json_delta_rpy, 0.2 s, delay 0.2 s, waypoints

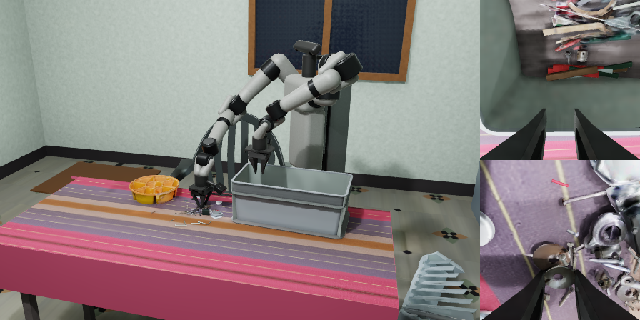R 474 36 12, 0 0 -100, 74 68 0, 26. L 292 212 204, 0 1 -100, -78 63 0, 24. Camera 900 1706 835, -31 -89 -34, -94 33 0

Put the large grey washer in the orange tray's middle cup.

{"right": {"position": {"x": -0.6, "y": -0.7, "z": 0.0}, "rotation": {"roll": 0.0, "pitch": 0.2, "yaw": 0.0}, "grip": 0.23}, "left": {"position": {"x": -2.9, "y": -0.6, "z": 0.4}, "rotation": {"roll": -0.4, "pitch": 0.3, "yaw": 0.3}, "grip": 0.28}}
